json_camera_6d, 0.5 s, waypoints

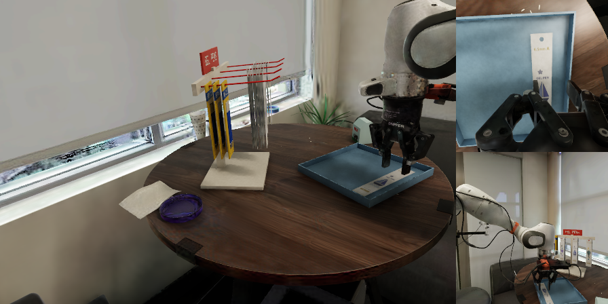R 388 33 700, 10 93 36, 44 28 -85, 47. Camera 386, -9 -91 -39
{"arm": {"position": [0.388, 0.033, 0.700], "rotation": [0.893, -0.243, 0.379, 0.439, 0.281, -0.853], "gripper": 0.047}}

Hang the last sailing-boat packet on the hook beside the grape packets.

{"arm": {"position": [0.386, 0.034, 0.710], "rotation": [0.868, -0.263, 0.422, 0.489, 0.300, -0.819], "gripper": 0.047}}
